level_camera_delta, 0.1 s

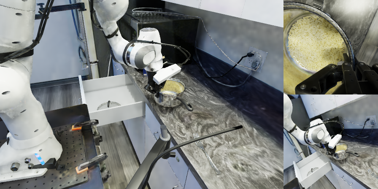R 82 510 786, 16 98 11, -80 20 -56, 8. Camera 582, 0 54 84, 100 0 0

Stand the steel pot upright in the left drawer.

R500469499500500500492
